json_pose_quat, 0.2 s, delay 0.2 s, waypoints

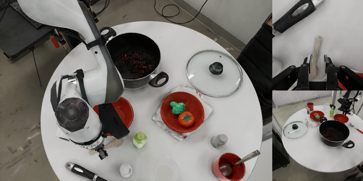R 670 -313 37, -1 1 -100, -97 25 1, 30. Camera 878 -336 774, -32 34 -89, 74 68 -1
{"arm": {"position": [0.670, -0.313, 0.037], "rotation": [0.001, -0.614, 0.789, 0.007], "gripper": 0.030}}

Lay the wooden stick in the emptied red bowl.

{"arm": {"position": [0.673, -0.316, 0.029], "rotation": [0.002, -0.620, 0.785, 0.003]}}
